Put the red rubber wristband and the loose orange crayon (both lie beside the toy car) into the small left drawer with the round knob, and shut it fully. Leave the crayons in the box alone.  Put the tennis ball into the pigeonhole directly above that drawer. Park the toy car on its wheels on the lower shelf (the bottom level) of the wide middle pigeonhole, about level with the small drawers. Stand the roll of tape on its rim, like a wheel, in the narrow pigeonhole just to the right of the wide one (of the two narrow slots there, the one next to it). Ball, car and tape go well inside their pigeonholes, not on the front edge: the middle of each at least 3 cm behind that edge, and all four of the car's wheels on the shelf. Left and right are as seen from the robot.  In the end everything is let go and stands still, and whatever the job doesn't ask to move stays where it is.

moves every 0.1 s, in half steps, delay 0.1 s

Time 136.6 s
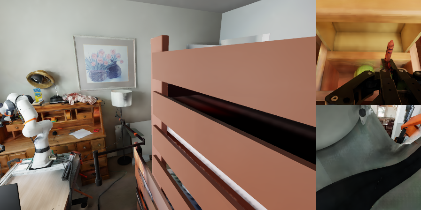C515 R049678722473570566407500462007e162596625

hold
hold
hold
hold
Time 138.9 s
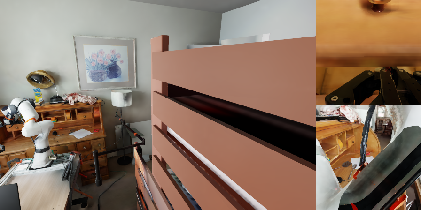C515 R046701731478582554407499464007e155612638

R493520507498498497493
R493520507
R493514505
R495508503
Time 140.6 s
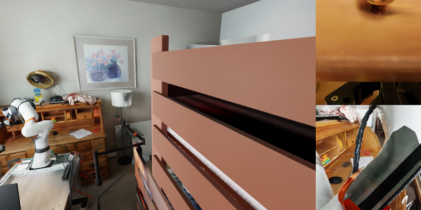C515 R045705732479583552407500463007e154616639

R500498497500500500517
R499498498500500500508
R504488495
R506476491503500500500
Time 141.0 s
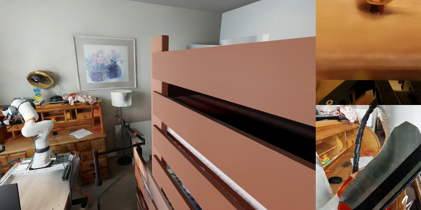C515 R045705732479583552407500463025e154616639

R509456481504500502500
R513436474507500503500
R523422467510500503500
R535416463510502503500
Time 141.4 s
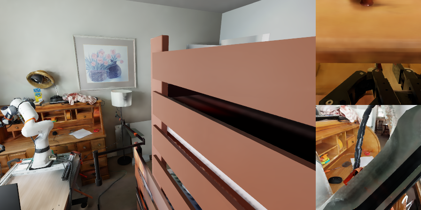C515 R043700730477582553408499462025e154613638

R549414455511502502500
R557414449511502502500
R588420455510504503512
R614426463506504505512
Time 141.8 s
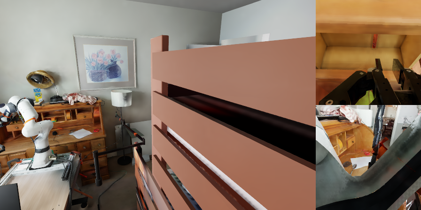C515 R045687725477579557408501461026e158604633

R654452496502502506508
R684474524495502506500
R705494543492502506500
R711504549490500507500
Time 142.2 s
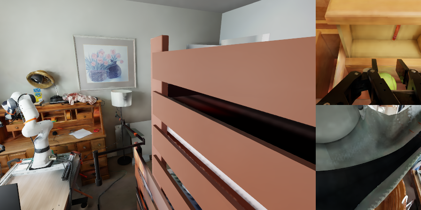C515 R062680728477578558407500464036e168593629

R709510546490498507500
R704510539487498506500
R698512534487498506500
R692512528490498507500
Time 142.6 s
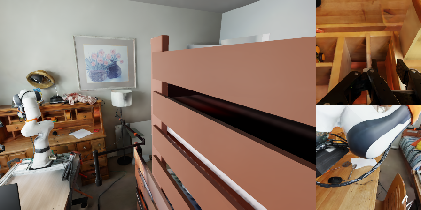C515 R092681742478580555406498466036e181586632

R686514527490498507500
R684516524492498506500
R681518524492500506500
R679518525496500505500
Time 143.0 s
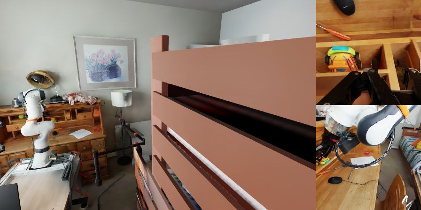C515 R120685751478583550406495467036e192582634

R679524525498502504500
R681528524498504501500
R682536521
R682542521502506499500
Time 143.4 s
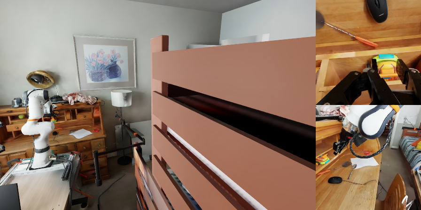C515 R147690758478585547405492469036e201581637

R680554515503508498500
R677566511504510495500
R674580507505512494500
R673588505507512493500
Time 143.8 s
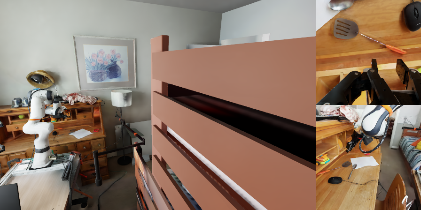C515 R175698763481586547404493473036e209582641

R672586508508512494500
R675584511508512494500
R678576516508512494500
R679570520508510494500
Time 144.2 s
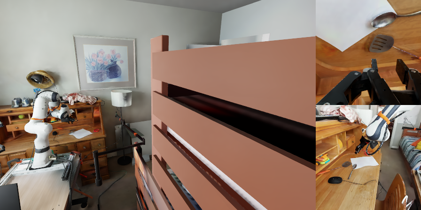C515 R201711764486586549402496478036e219587648

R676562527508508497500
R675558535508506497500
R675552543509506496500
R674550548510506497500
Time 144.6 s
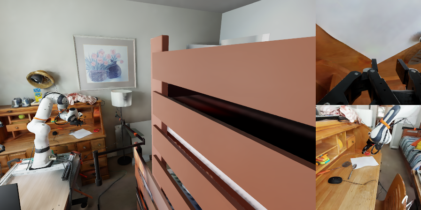C515 R229721767490586550401498484036e234594653

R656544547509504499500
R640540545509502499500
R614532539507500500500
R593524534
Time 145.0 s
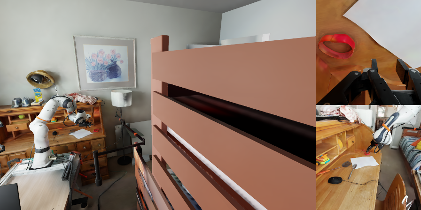C515 R254728772493585552401500487036e248602655

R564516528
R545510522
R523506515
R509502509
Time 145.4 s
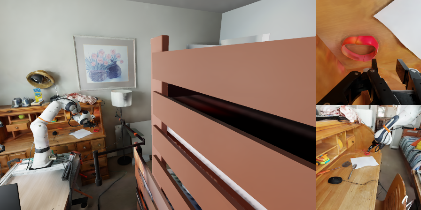C515 R265731775493584553401499488036e255608656

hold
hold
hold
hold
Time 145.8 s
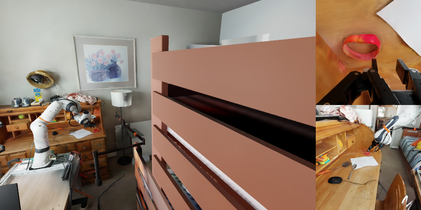C515 R266731777492584554401499487036e255610656

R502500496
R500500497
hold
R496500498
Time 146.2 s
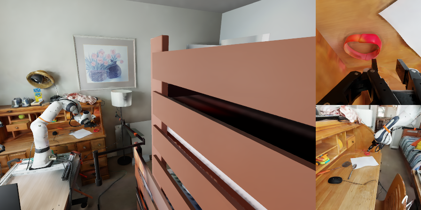C515 R266731777492584554401500485036e256610656

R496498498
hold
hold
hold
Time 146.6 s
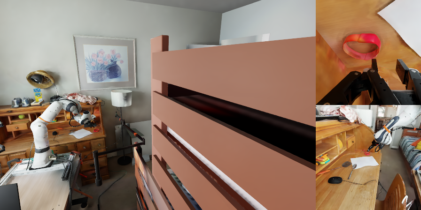C515 R266731777492584554401500486036e256610656

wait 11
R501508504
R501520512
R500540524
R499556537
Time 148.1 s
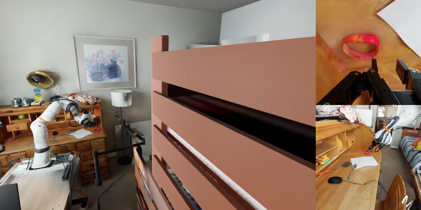C515 R266731776492584554401500486036e256610656

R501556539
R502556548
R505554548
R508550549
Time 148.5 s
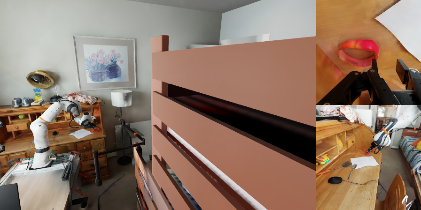C515 R264737778492584553401499486036e256614659

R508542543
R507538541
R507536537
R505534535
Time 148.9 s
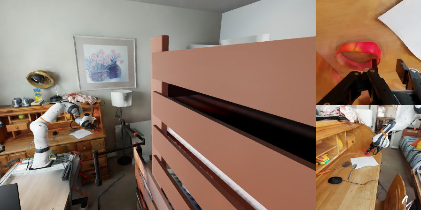C515 R265741781492584553401499486036e256618661

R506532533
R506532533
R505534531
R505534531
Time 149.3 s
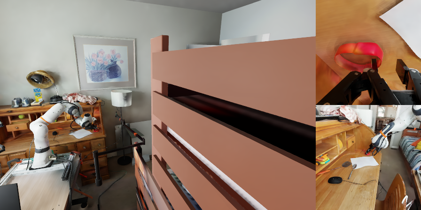C515 R264743783492584554401499486036e256621663

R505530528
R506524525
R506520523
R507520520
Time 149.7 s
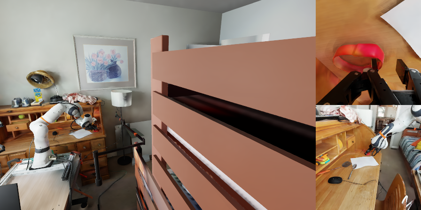C515 R264744784492584554401499486036e256623664

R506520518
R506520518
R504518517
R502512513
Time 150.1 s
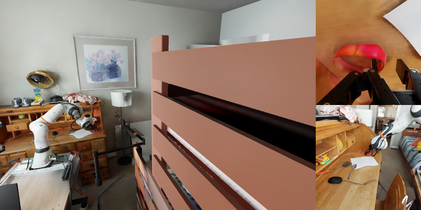C515 R265746785492584554401500486036e256624664

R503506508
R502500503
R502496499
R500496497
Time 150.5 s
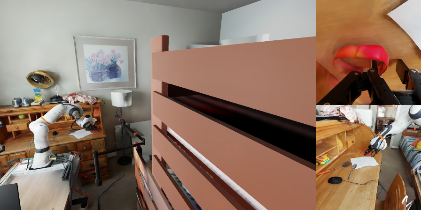C515 R265747787493584554401500486036e255626666

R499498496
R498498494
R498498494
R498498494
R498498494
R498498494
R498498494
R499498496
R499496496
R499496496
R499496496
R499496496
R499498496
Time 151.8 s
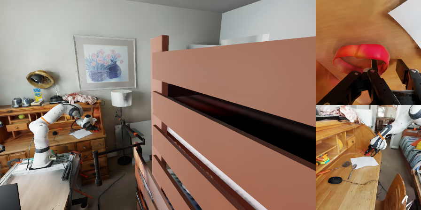C515 R265747787492584554401500486036e255626666

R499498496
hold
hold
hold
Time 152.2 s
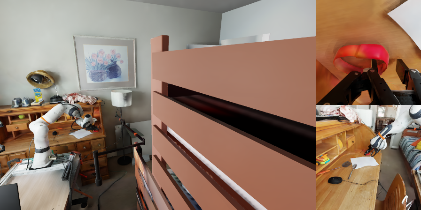C515 R265747786492584554401500486036e255626665

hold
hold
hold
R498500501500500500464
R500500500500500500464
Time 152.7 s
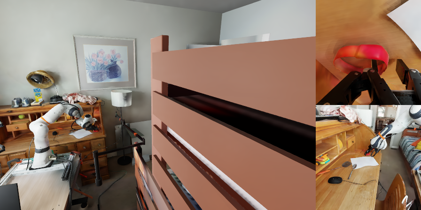C515 R265747786492584554401500486034e255625665

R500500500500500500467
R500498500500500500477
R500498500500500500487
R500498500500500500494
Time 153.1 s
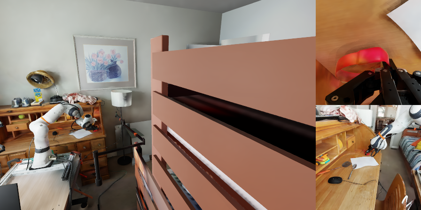C515 R265747786492584554401500486006e255625665

R500486497500500500495
R501472494500500500495
R494446485
R487426478
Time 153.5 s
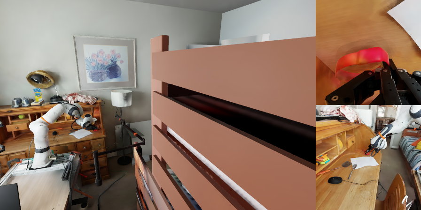C515 R266744786493584554401500486005e254622664

R446420465496500501495
R407420456493498500495
R363424445491498501495
R337426439490496500495
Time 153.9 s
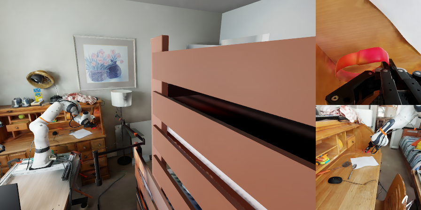C515 R258734783492584553401500486005e251613661

R329426435492498499495
R332426433490500497495
R338424434493502497495
R340424434495502496495
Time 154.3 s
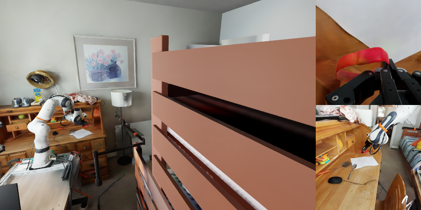C515 R231725775490587548402498482005e236600658

R342424436496500498495
R340426437
R340428440498500501495
R336430442
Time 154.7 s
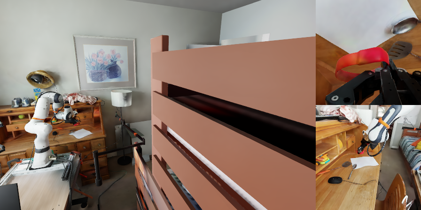C515 R205715767490588546402499481005e220589651

R335434443501498502495
R333436444
R331438446504496502495
R331440448505496504495
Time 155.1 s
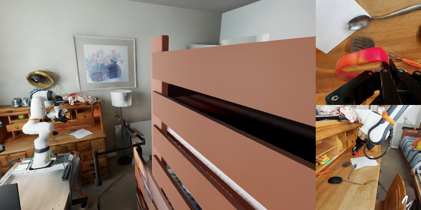C515 R178706758488588546402498480005e207583641

R329440449508496504495
R330440451510494503495
R329440452511494502495
R327438453512492504495
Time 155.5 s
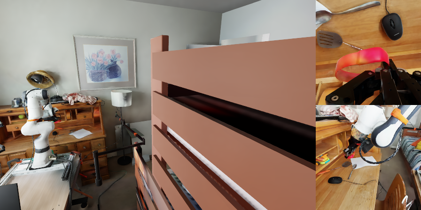C515 R152698749486586548403496477005e199580633

R323436459514492502495
R320432464517490503495
R318430468520490503495
R314428470521490502495
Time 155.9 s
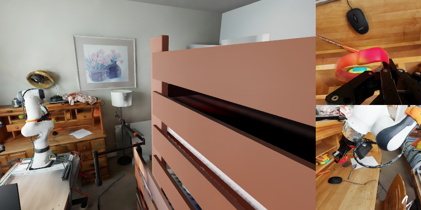C515 R127690739481583552404496473005e194579627

R313428471524488503495
R308428472527486500495
R313442478526488501495
R315454482524488500495
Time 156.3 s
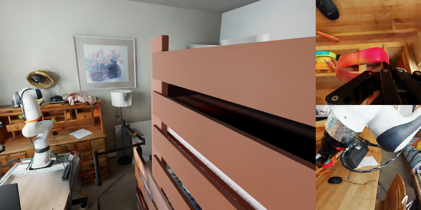C515 R102679730477578559406496467005e189579623

R324474490520490501495
R331490493516492498495
R334504498513494498495
R333514496510496497495
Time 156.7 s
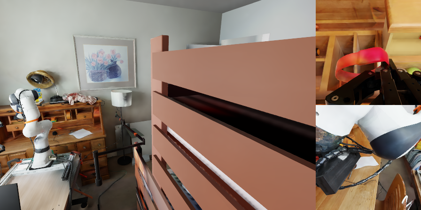C515 R082675726474573563407498464005e180582621

R342520495507496500495
R352522492506496501495
R378520494
R398516494
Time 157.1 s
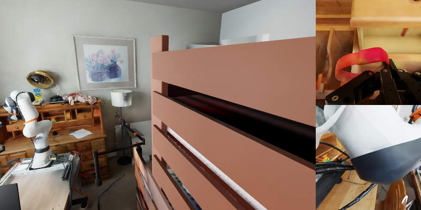C515 R066677724475571565407500464005e170588622

R422510497
R439506497
R449504494
R455504492
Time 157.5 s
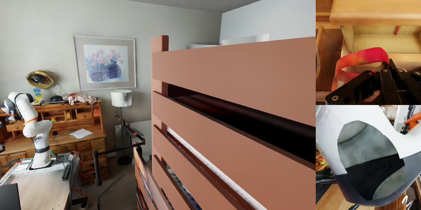C515 R060678725475571566407500464005e166592622

R457506491
R460506492
R471504494
R484500499
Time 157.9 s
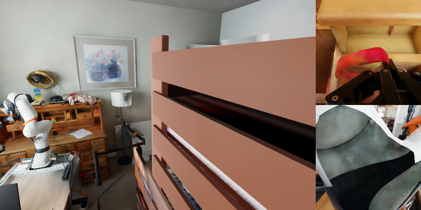C515 R056679724474571566407499463005e164593623

R496496501
R502494503
R506496501
R506498501
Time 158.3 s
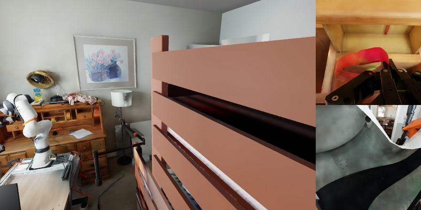C515 R054679724473570566407500462005e162595623

R507498500
R507498500
R507498500
R507498500
R506498498
R504500499
R503500498
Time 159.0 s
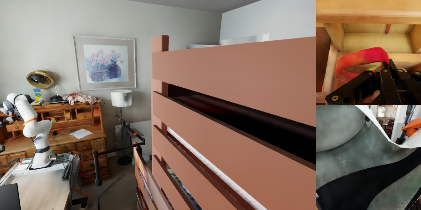C515 R054678724473570566407500462005e162595623

R503500498
R502500496
R502500496
R502500496
R502500496
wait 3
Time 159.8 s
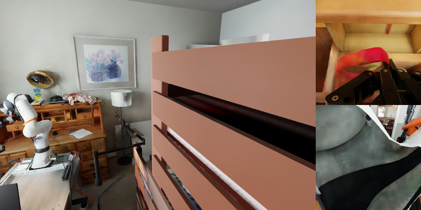C515 R055678724474570566407500463005e163594623

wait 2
R495510503497500500495
R491520509
R488534518493500497495
R486544525493500497495
R483562532489500495495
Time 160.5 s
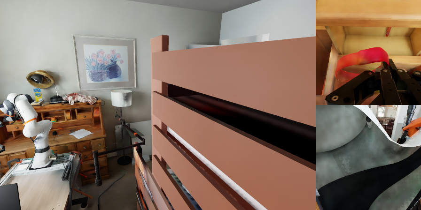C515 R055680724474572564407500462005e162595623

R478574538489500495495
R473578539489502495495
R472578540489502495495
R472570537489502495495
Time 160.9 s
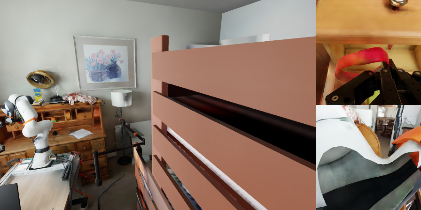C515 R055690726475577559408500461005e161599628

R473560534491502494495
R476542532495502496495
R476536529496502498495
R480534527496502498495
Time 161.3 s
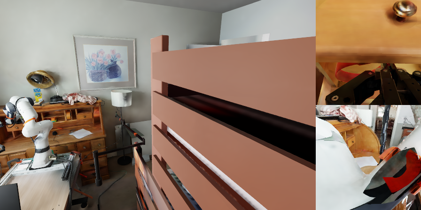C515 R054697728477580555408500461005e158604632

R481534526
R483532524496502498495
R483532524
R483530524496502498495
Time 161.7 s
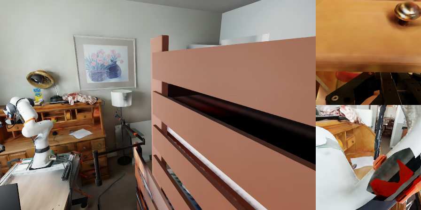C515 R053701729478581554408500461005e157606634

R483530524496504498495
R483526522
R485522520
R486518518
